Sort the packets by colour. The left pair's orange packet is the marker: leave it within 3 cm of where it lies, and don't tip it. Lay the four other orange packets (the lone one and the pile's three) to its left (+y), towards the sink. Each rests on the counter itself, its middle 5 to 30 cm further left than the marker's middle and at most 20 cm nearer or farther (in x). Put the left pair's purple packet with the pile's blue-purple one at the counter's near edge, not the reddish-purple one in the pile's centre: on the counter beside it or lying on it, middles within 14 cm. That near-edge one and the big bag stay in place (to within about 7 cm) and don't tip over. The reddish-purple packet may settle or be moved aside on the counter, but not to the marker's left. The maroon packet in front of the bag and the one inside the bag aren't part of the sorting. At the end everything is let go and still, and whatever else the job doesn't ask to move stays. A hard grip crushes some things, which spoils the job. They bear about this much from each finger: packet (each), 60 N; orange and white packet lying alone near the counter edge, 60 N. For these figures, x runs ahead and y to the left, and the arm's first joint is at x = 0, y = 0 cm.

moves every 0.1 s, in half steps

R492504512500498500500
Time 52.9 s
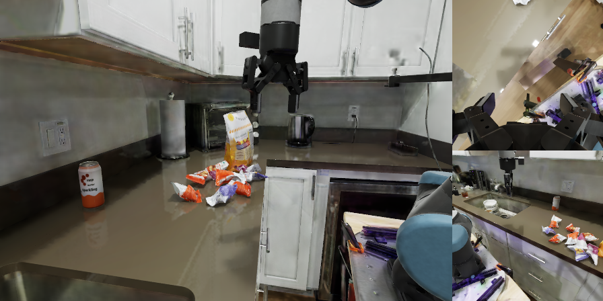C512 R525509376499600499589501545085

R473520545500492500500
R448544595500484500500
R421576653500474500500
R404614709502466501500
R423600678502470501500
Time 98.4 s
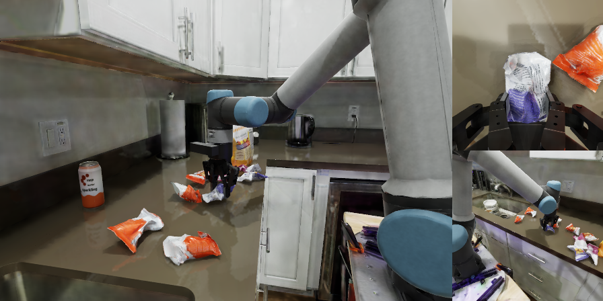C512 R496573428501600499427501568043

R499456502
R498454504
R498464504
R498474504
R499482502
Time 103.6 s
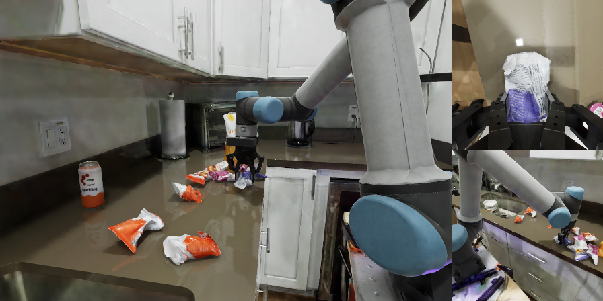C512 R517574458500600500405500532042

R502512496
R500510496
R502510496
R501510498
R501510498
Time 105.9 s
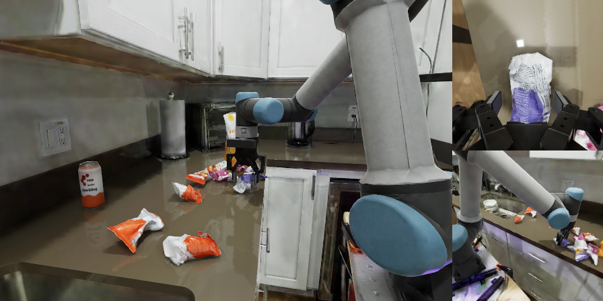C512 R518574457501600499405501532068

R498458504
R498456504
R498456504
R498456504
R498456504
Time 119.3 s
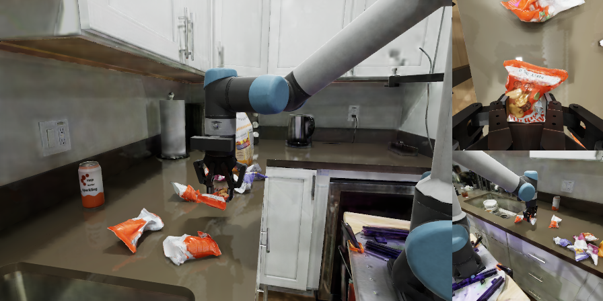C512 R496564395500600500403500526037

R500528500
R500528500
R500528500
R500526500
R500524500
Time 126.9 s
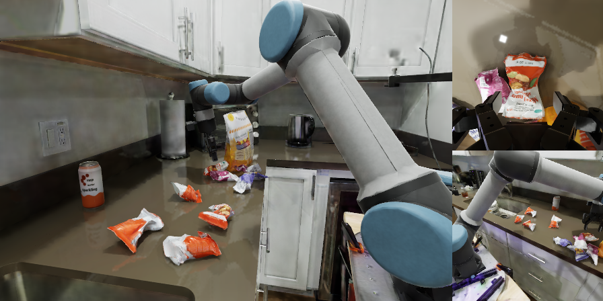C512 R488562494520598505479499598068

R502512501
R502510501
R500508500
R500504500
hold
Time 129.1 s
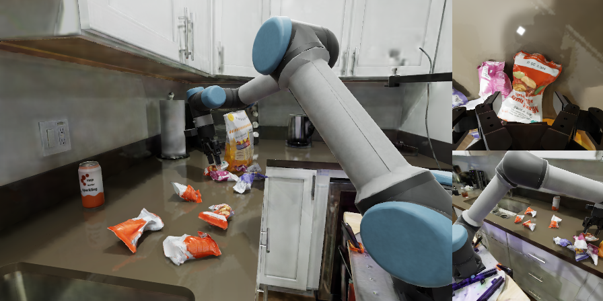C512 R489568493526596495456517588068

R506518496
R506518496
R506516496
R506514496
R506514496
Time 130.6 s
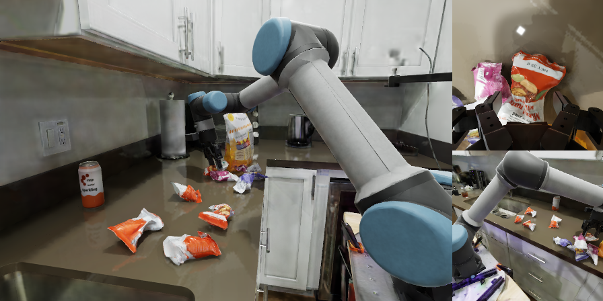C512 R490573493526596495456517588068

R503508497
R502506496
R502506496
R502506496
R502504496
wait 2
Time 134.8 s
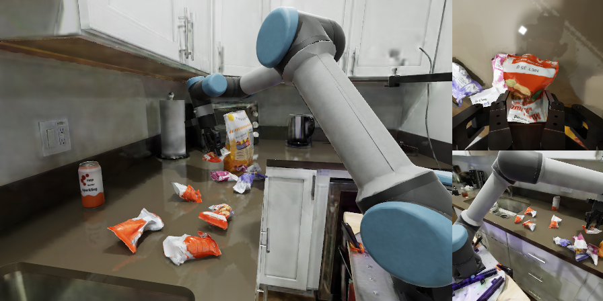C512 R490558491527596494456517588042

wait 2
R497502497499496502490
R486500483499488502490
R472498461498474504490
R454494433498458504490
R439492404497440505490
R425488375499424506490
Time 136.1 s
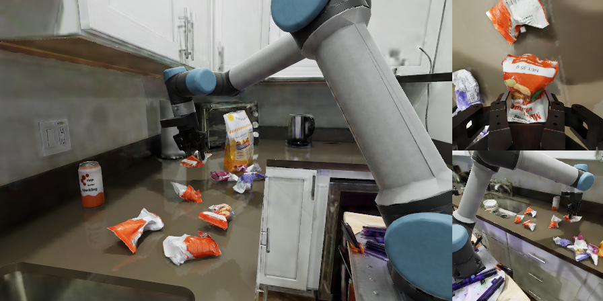C512 R472555458520598510409514540042

R450492279503378499490
R462494280503380497490
R476496289503384497490
R488498301506392496490
R499502321506402496490
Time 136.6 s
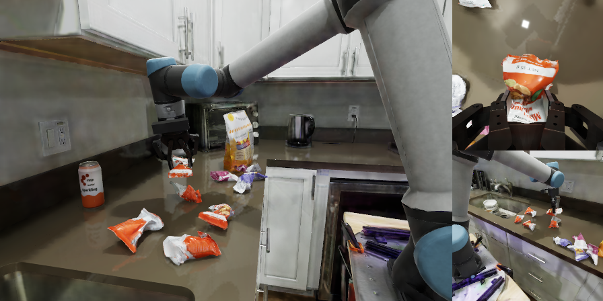C512 R466553426510597521403514480042

R506504344506414496490
R509504374506430496490
R511504408504450495490
R509504442503468497490
R507504466502482496490
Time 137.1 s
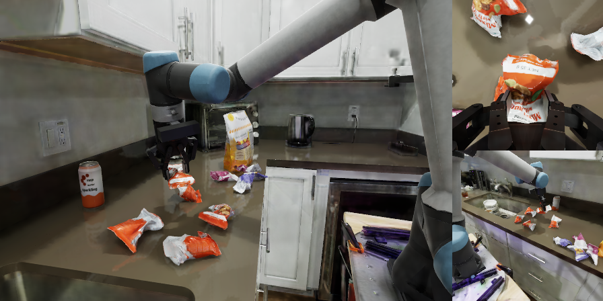C512 R467553409503596526415517450042

R506504483501490498490
R504506491
R503506497
R503506499
R504504500
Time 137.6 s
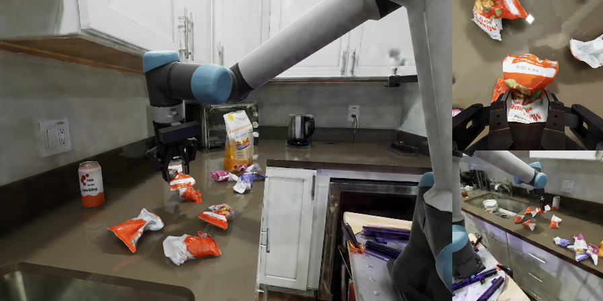C512 R467553407503596527417517447042

R503504499
hold
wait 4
R499508502
R499518502
R499528502
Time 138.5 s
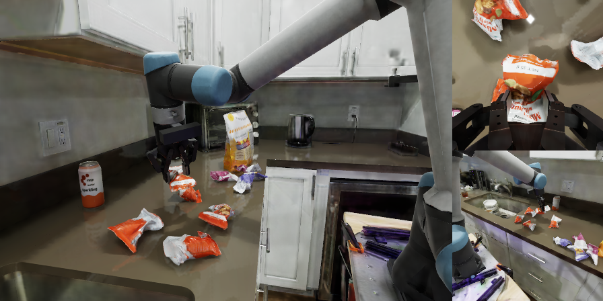C512 R467554407503596527417517447042

R500536500
R500540500
R500542500
R500544500
R500544500
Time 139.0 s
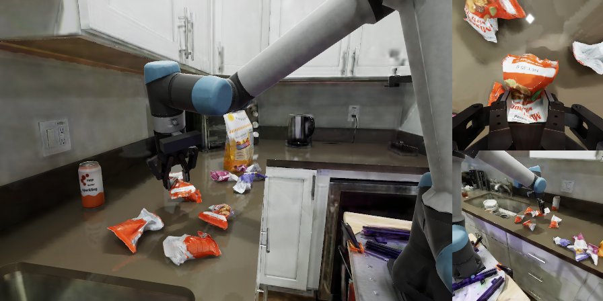C512 R467559407503596527417517447042

R500536500
R500534500
R500532500
R503530499
R503530499
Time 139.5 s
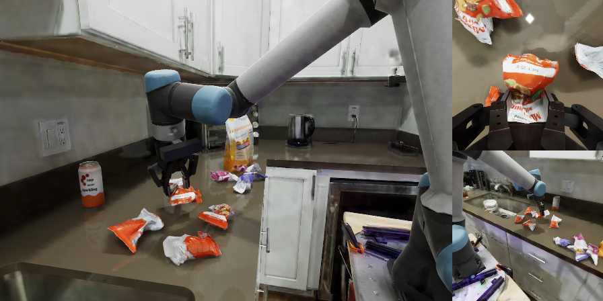C512 R467563407503596527417517447042

R503528499
R500528500
R500526500
R500524500
R500522500
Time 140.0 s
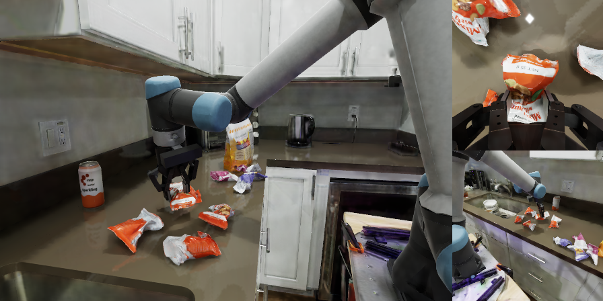C512 R467567407503596527417517447041

R500522500
R500520500
R501518498
R501518498
R501516498
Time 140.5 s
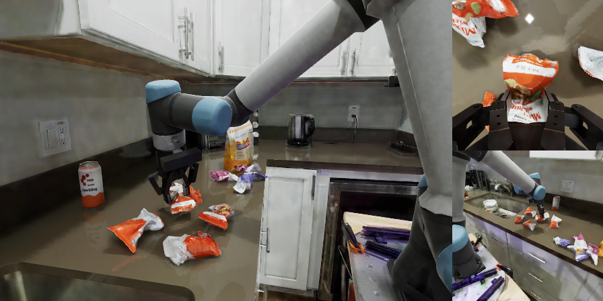C512 R467569407503596527417517447041

R502514501
R502514501
R502514501
R502514501
R500514500
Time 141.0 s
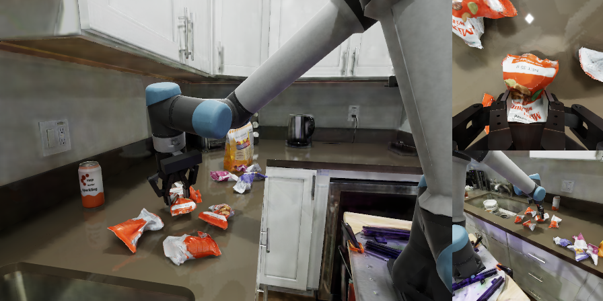C512 R467570407503596527417517447041

R500514500
R500514500
R502514501
R502514501
R502512501
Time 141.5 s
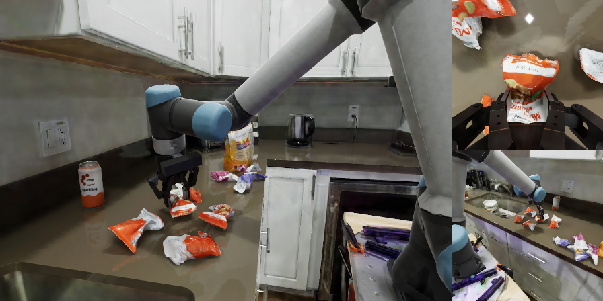C512 R467571407503596527417517447041

R502510501
R502508501
R502508501
R502506501
R500504500
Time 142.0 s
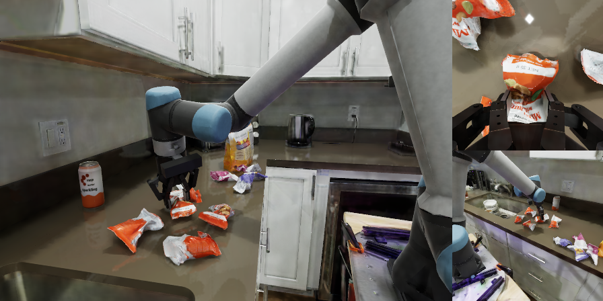C512 R467572407503596527417517447041

hold
hold
R500500500500500500540
R500498500500500500540
R500498500500500500540
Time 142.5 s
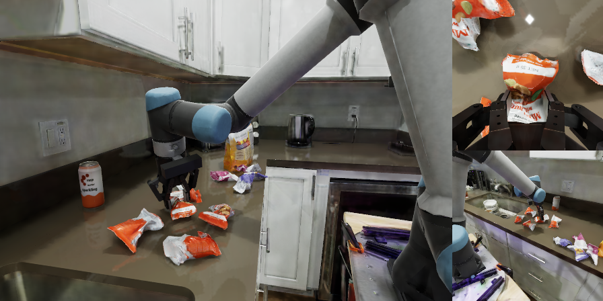C512 R467573407503596527417517447041

R500496500500500500540
R500486500500500500540
R499478497500500500530
R497468497500500500514
R497460497
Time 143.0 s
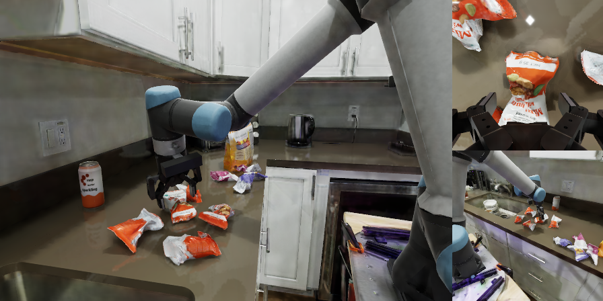C512 R468571407504596526417518447082

R496456494
R496452494
R494452493
R494452493
R494452493
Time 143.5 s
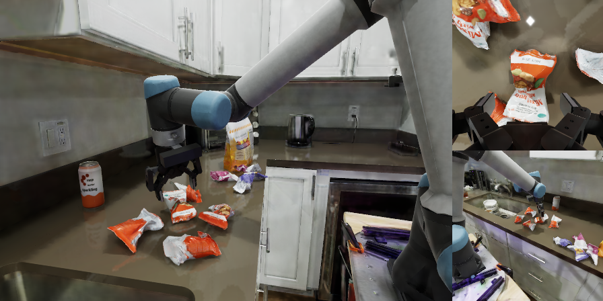C512 R467566406504596526417518447085

R495452491
R495450491
R495450491
R494450493
R496450494
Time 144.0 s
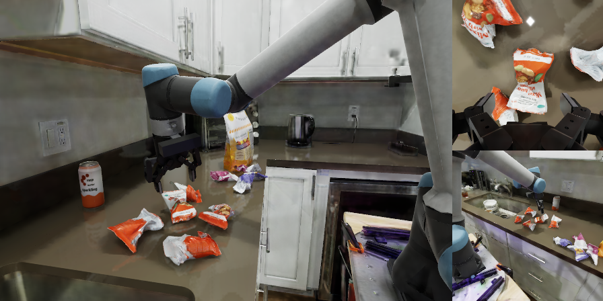C512 R467560405504596526417518447085

R496452494
R496452494
R496462494
R495470496
R495480496
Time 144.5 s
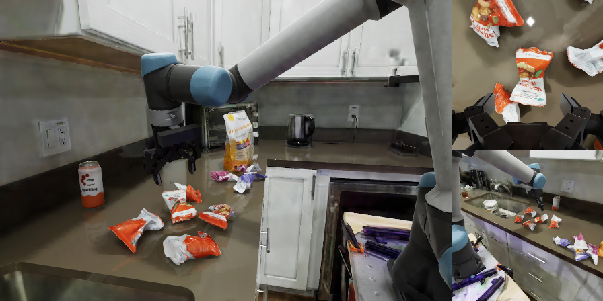C512 R467554404504596526417518447085

R496486498
R496488498
R496490498
R496492498
R498494499
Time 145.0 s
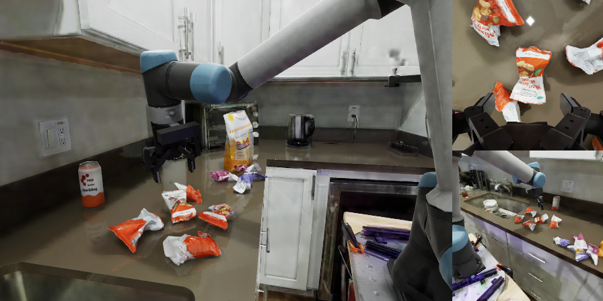C512 R467553404504596526417518447085

R498496499
hold
hold
hold
hold
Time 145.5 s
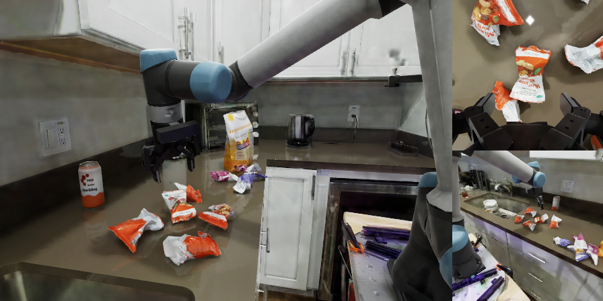C512 R467553404503596527417517447085

hold
hold
hold
hold
hold
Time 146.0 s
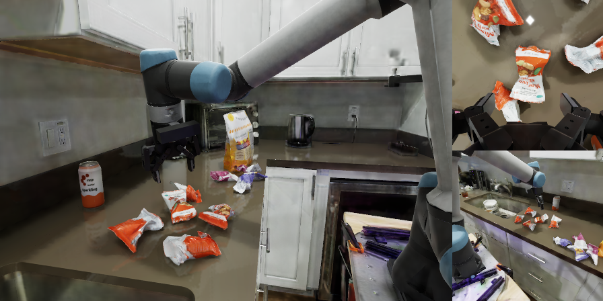C512 R467553404503596527417517447085

hold
hold
hold
hold
hold
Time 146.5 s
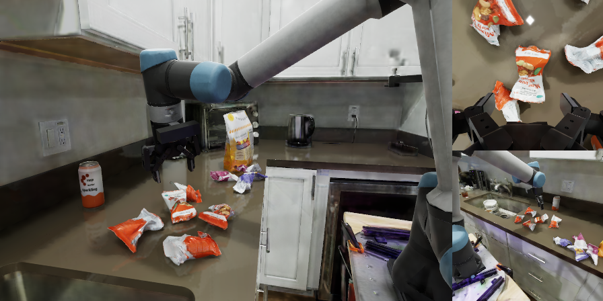C512 R467553404503596527417517447085

done
